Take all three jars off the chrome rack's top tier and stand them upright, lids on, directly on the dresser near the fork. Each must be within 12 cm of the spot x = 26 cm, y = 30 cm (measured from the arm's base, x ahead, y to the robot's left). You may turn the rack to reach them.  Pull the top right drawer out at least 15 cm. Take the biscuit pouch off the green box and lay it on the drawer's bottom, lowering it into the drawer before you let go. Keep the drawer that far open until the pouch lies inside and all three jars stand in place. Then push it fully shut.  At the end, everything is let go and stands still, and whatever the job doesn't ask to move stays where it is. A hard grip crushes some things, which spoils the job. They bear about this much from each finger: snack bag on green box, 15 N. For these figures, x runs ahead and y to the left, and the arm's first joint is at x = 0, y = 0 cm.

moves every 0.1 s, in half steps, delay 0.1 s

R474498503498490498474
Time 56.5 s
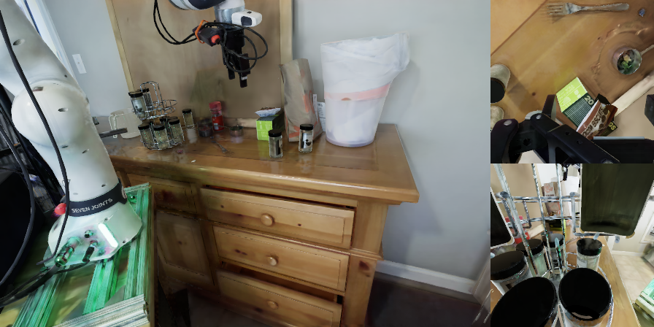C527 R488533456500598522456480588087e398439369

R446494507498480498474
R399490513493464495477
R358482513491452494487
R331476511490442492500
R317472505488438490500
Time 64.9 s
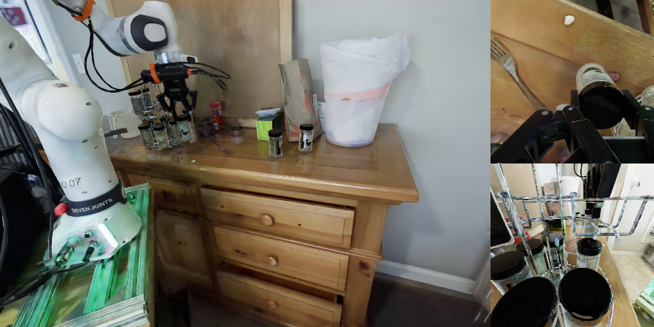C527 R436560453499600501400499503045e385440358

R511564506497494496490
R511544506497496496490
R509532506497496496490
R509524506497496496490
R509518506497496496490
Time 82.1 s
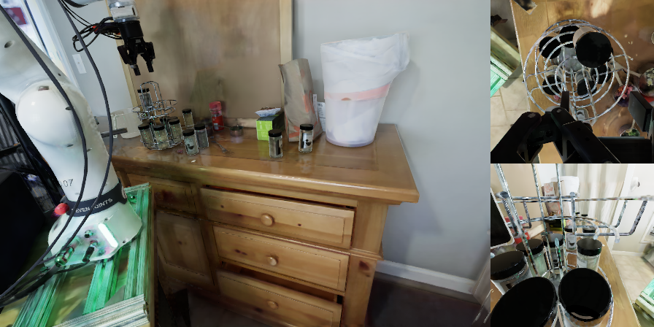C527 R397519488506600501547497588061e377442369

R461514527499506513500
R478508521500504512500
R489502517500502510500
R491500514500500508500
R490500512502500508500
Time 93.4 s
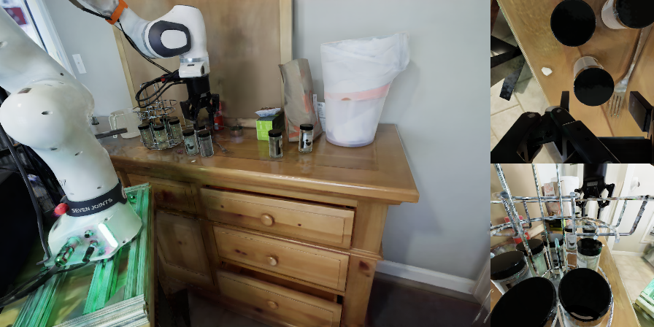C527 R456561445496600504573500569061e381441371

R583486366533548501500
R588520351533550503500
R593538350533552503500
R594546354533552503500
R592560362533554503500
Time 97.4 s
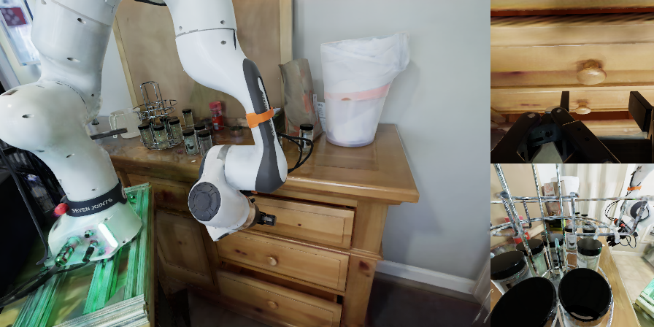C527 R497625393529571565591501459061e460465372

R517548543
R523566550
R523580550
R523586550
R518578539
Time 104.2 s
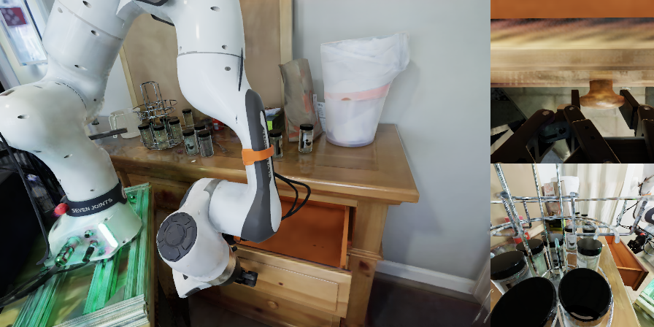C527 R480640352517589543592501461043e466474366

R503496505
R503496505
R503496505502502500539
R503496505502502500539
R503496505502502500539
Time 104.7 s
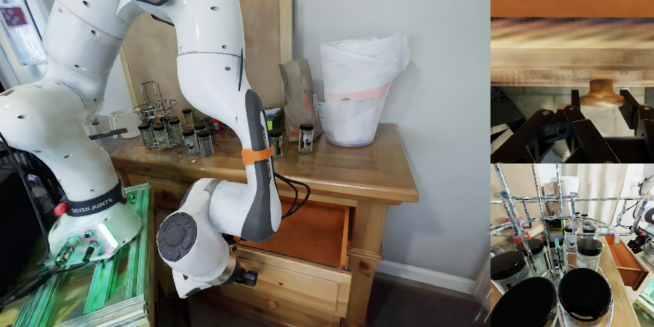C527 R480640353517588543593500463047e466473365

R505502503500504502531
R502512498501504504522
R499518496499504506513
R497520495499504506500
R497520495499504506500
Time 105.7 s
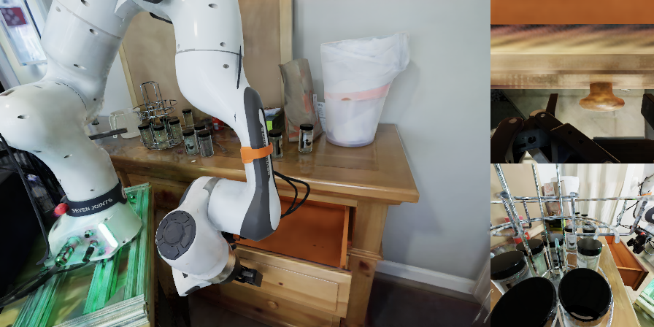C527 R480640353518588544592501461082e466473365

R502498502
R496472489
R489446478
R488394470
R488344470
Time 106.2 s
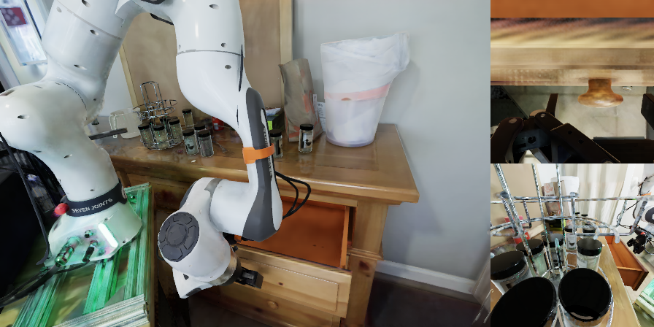C527 R480639351516589543593502462082e464471365

R495308507494486491500
R504292548487470484500
R509300604482454481500
R511316643478444480500
R509332662477438478500
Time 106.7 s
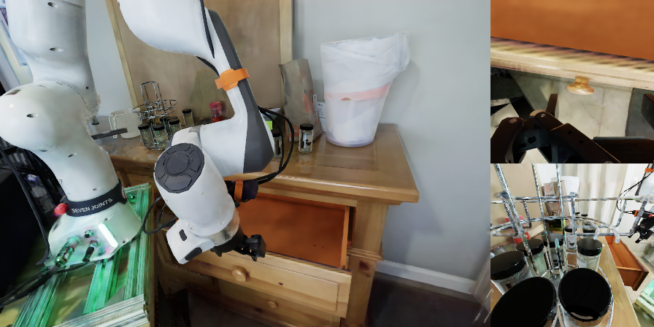C527 R483611351510593537598497479082e439450365

R507344664477438478500
R504352658477438476500
R504356646477438476500
R502364638475438479500
R502370628474438483500
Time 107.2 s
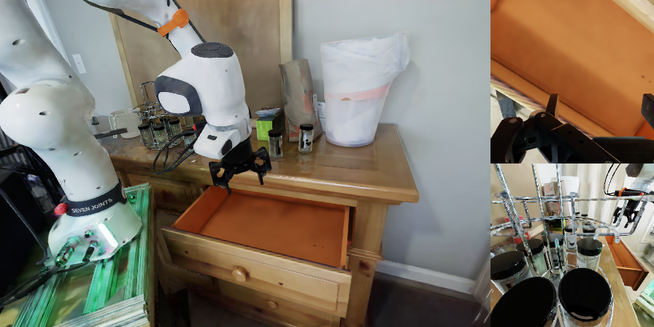C527 R490584381508597523596486523082e405439362

R502380626473438487500
R508384625471438488500
R513394630469438490500
R516402636467438490500
R518414645468438492500
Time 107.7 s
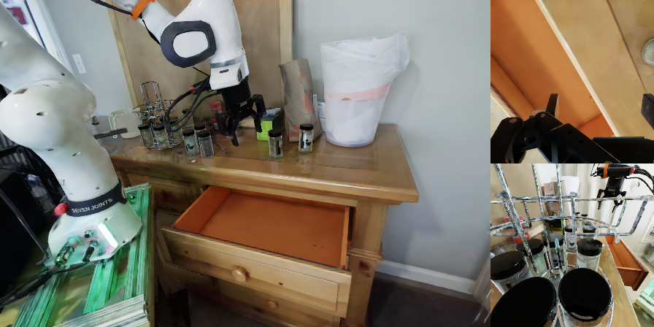C527 R494562408514599509576483563082e390439365

R521424651468436492500
R527442658466436493500
R532458663464436495500
R535470668464438495500
R540476672464438495500
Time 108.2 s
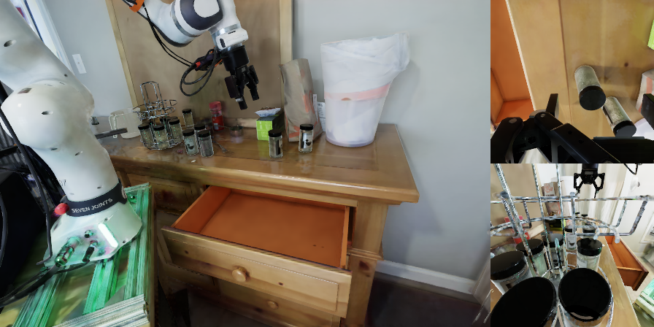C527 R498546438525597496542493590082e396439372

R545486668469450498500
R550494661476460501500
R552504640482476504500
R551512620489488506500
R543518591491496508500
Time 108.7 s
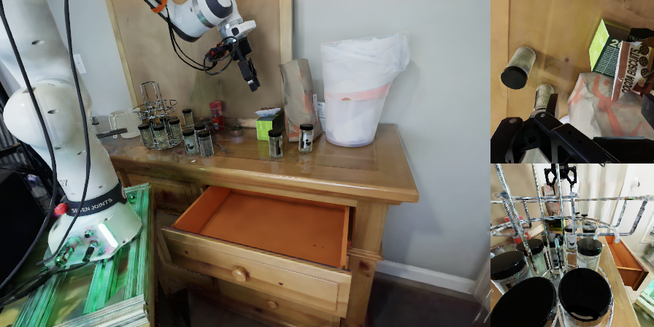C527 R505541468532594491514504599082e415442383

R535518568493500507500
R521514541493500506500
R510510518493500504500
R501506504493500504500
R495504497492500502500
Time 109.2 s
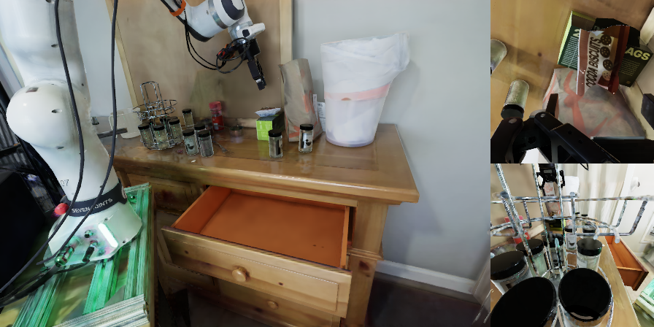C527 R511543479530595491514505599082e427447390

R493504493492500502500
R492506491492498502500
R493506493495498503500
R497504496
R502502498
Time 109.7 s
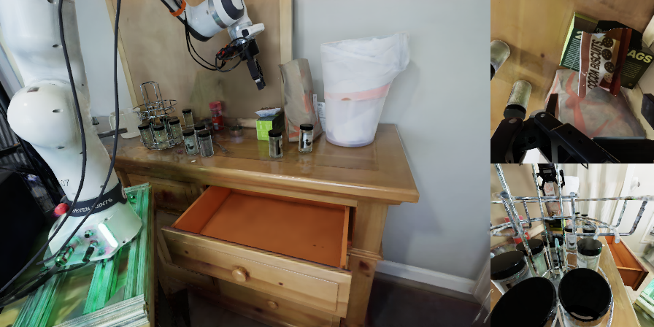C527 R510543479530595489514507599082e427447390

hold
hold
hold
hold
hold
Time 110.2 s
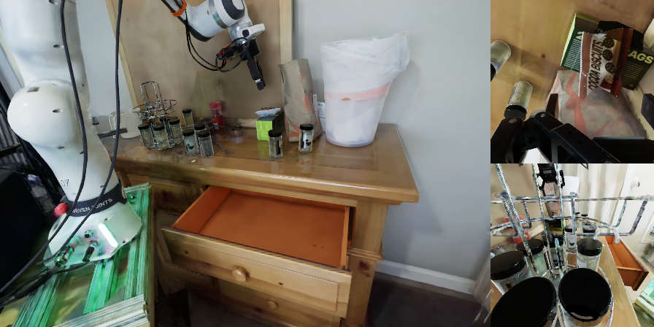C527 R511543479529595488514508599082e428448391

hold
hold
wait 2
R503518504
R509536506
R514552509500498500500
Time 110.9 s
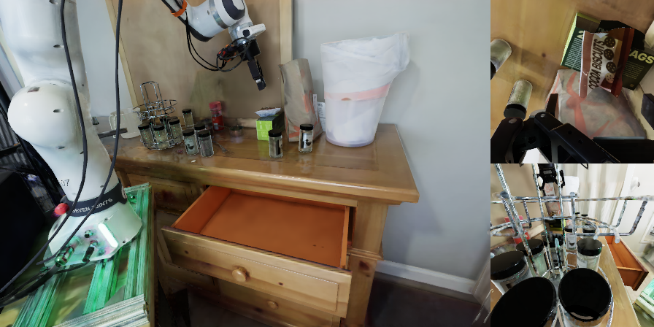C527 R511544479529595488513508599082e428448391

R521564514
R526568517
R528568519
R528566517
R528564517503502495500
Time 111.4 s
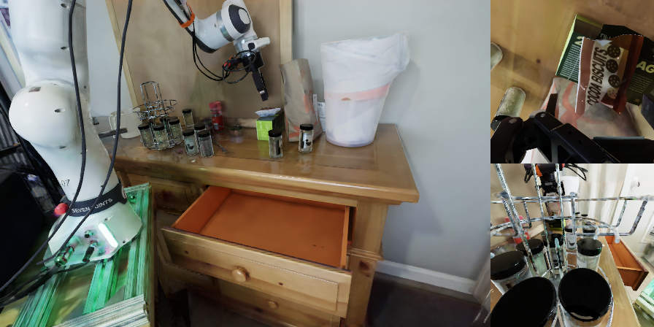C527 R514555479528595487510510599082e433451394

R525558513505502495500
R523554512505504495500
R520542510505504495500
R518534508503504495500
R512520510503504495500
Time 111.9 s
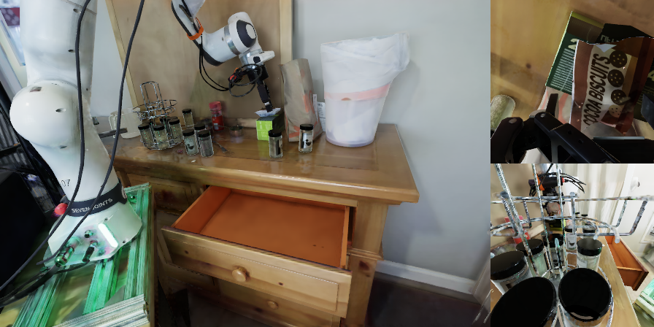C527 R517565480528595487510510599082e438455397

R508510511505504495500
R506504511505504495500
R506500509505504495500
R506500509505504495500
R506502509505504495500
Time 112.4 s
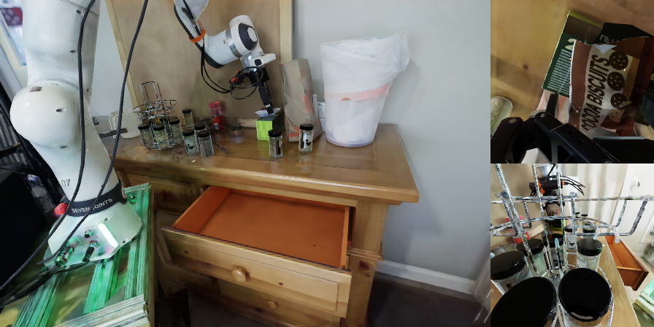C527 R518567480528595487510510599082e439456397

R503502505
R500504502
hold
hold
hold
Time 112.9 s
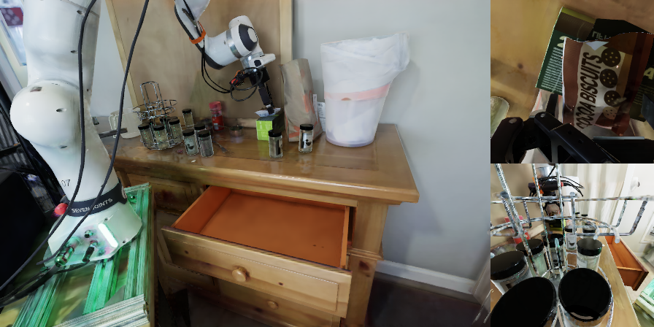C527 R519567481530595489512508599082e440456397

R497500496
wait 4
R500496498
R500496498500500500480
R500496498500500500480
R500496498500500500483
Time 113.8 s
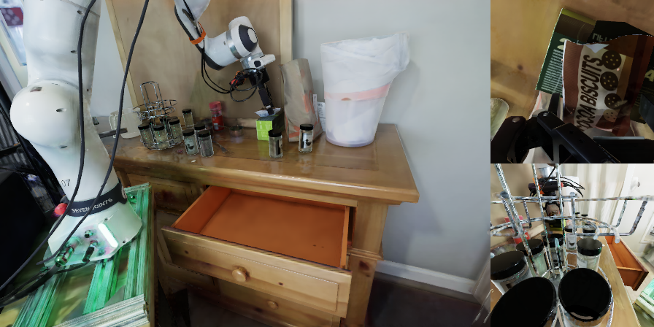C527 R518568481530595489512508599074e440456397

R500496498500500500493
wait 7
R496490499
R493480497
R489472498
R485466497
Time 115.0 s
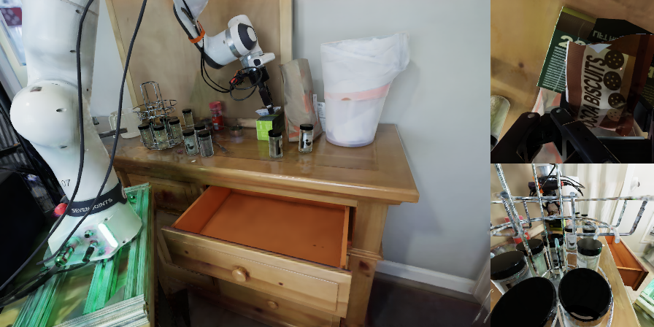C527 R519566481531595489512507599062e439456397

R485476497
R483486497
R484496499497500507500
R484500499497500507500
R484502501497500507500
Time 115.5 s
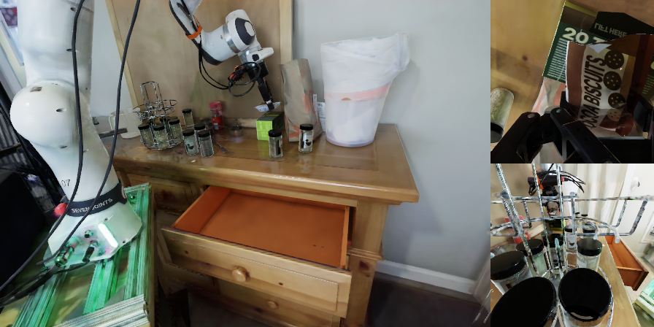C527 R518562480532594489513507599062e437454396

R489500504499498506500
R495498503
hold
R504498501
R504498501
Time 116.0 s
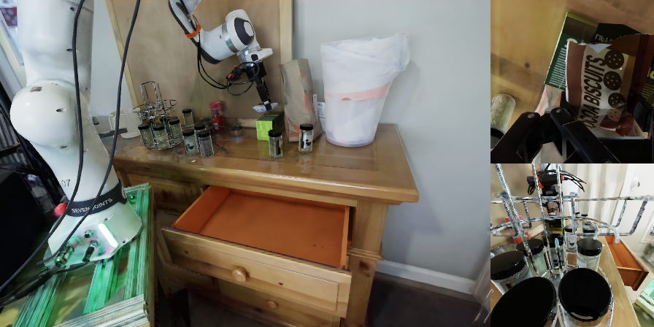C527 R516562480529595489512508599062e437454396

R504500501
R503500504
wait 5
R494498489
R485494477
R470484455
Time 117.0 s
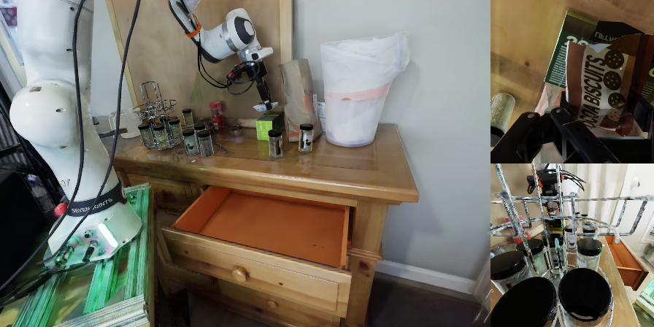C527 R517562480529595489512508599062e436453395

R458476433
R445464403
R439456382
R441452353504504497500
R442452330506508499500
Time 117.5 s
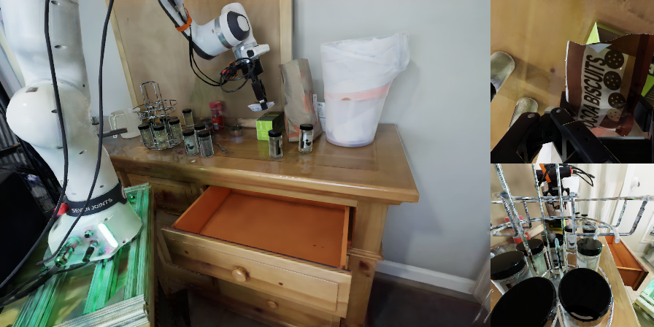C527 R511558469527596488512509599062e428448389

R453458314508512500500
R463464303508512498500
R477478301508512498500
R484490303510514498500
R493504309510514500500
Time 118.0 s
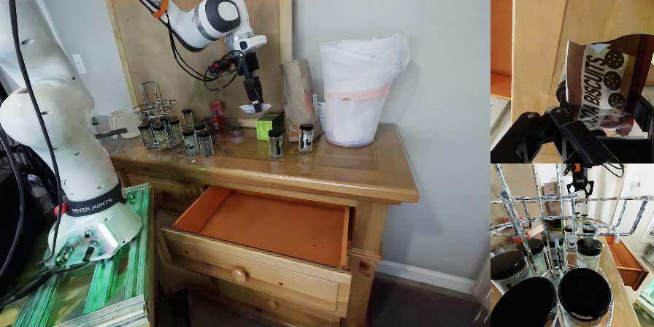C527 R505552437521597488520508598062e408440376

R500512314510514500500
R503520320510512500500
R507524325510512500500
R507546335510512500500
R507566347510512500500
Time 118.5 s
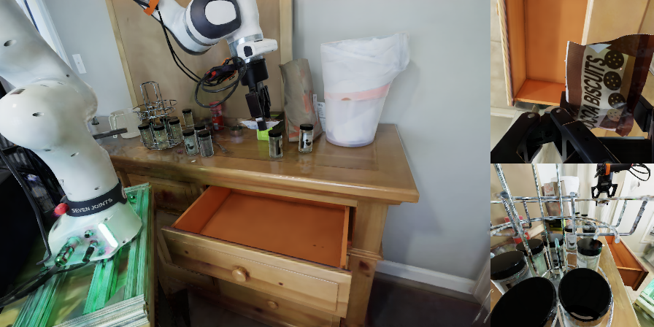C527 R507556401516598489529506596062e399439369

R505602376510512500500
R504632401511514502500
R505660436509512502500
R508678458507510503500
R510688478504504501500
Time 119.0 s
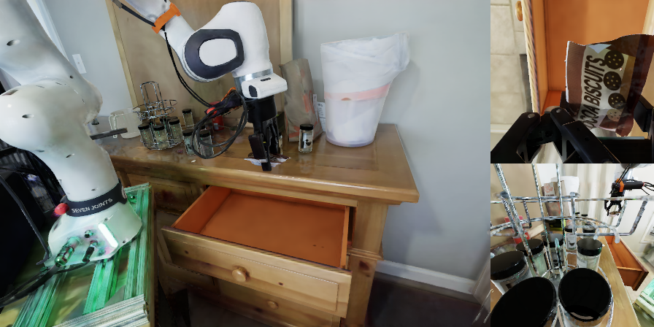C527 R507575380513599494537501593062e409440367

R510692488
R509694494
R510694500
R515692503
R517690505
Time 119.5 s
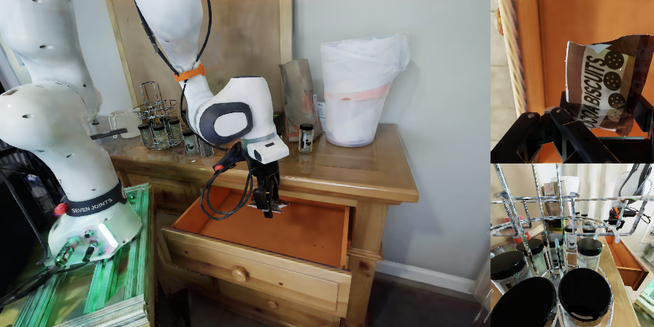C527 R506608377511599495538500593062e440450371

R517676505
R517664503
R516638501
R518614500499502494500
R518584498499504494500
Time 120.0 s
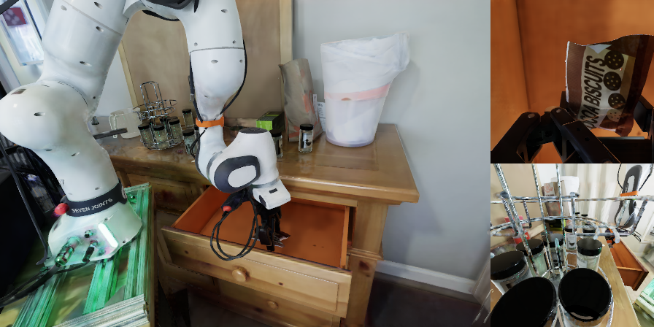C527 R506638377510599495538501593062e464472380

R516560501499504494500
R514540499499502494500
R512528500499502494500
R508516500499502494500
R508506500499504494500
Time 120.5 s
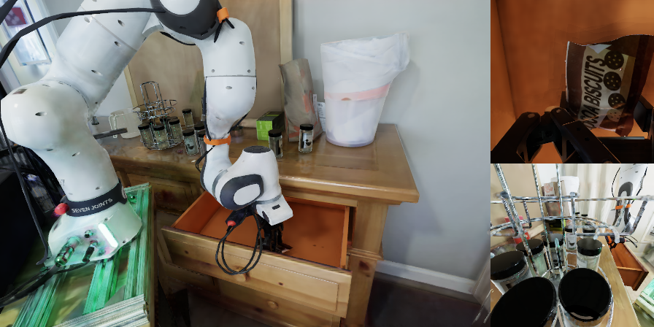C527 R507649377510599495537501593062e470483383

R506502499499504494500
R504498499499504494500
R504498499
hold
hold
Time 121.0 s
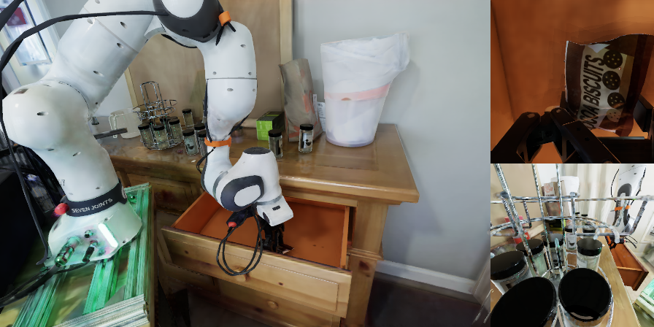C527 R508649377511599494538501592062e470485385

hold
hold
R496498499
R496498499
R496498499
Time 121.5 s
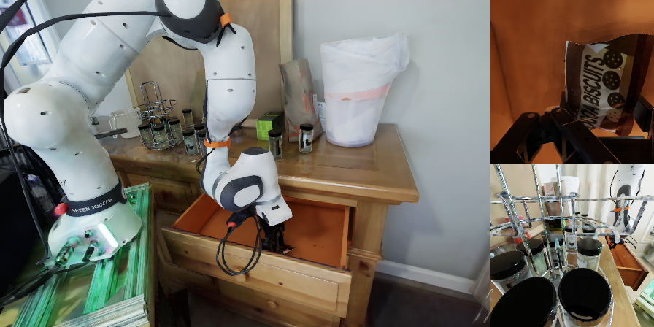C527 R509650377513599494539501592062e470485387

hold
hold
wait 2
R500498500500498502517
R500498500500498502517
R500498500500498502514
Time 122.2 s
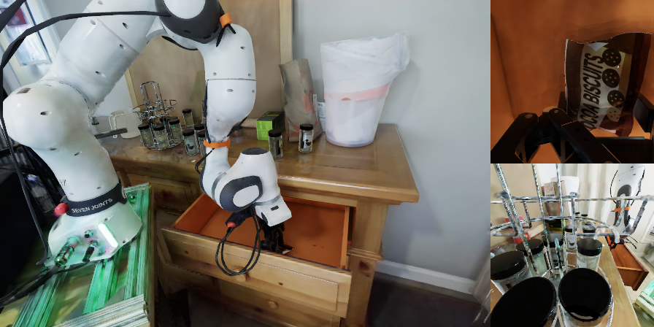C527 R508650377513599494539501592069e470485386

R500498500500498502505
hold
hold
hold
hold
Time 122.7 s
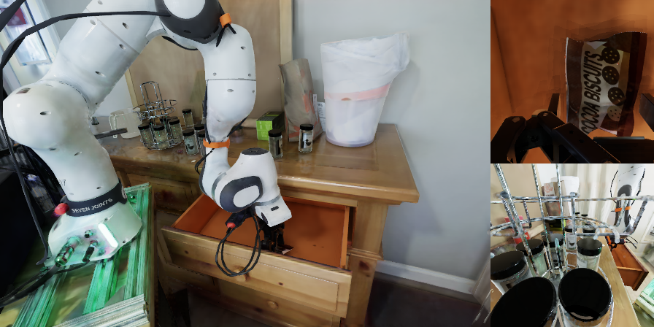C527 R508650377513599494539501592079e470485386

hold
R501498504
hold
R500472500
R499444496
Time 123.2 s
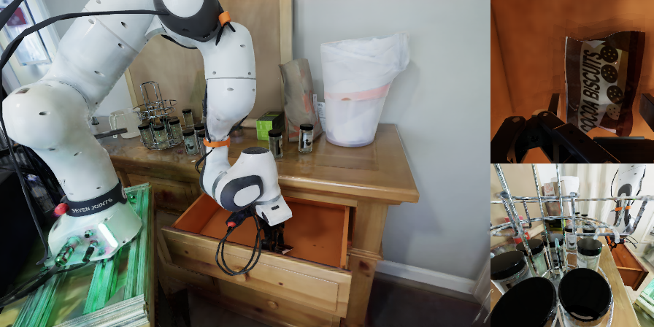C527 R508649377512599494539501592079e469483385

R496394491
R489352488
R483320485
R477302486
R468304484504508501500
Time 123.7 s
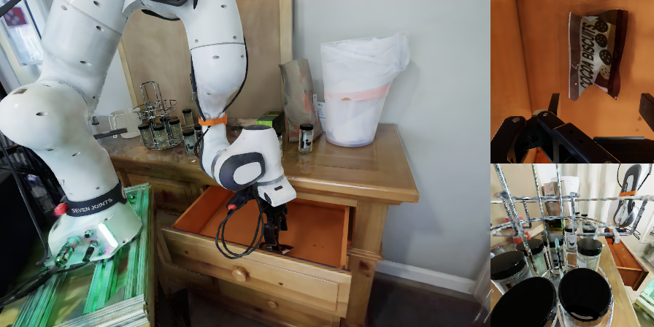C527 R511630375512599493539501592079e460468379

R461312481509514502500
R455344469517534505500
R448372458524550507500
R441410441526562509500
R439438431528566508500
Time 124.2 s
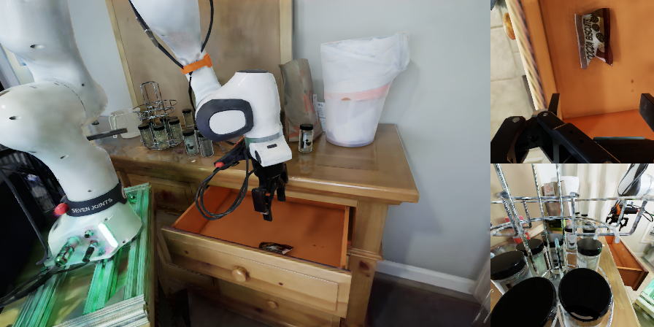C527 R507600369508600499555496583079e433446366

R437468425528568508500
R439486423530570508500
R441506422531570510500
R445518422529570510500
R447540429529572510500
